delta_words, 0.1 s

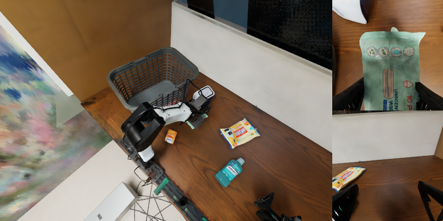R 438 638 -23, 74 8 67, 67 2 -74, 97. L 163 730 393, 27 90 33, 63 9 -77, 66. Camera 819, 0 85 52, 100 0 0

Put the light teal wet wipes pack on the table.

R right 0 tipaway 0 L left 8 down 43 near 7 tipnear 2 ccw 1 tipleft 4 close 4
